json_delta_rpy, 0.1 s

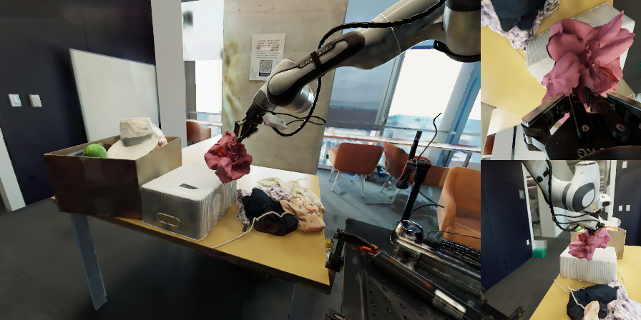R 784 -225 336, 54 10 -84, 13 97 20, 17. Camera 379 427 503, 48 -82 -31, -85 -52 5

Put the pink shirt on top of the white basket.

{"arm": {"position": {"x": 14.4, "y": -0.7, "z": 1.8}, "rotation": {"roll": -1.2, "pitch": -0.1, "yaw": -0.6}, "grip": 0.00}}
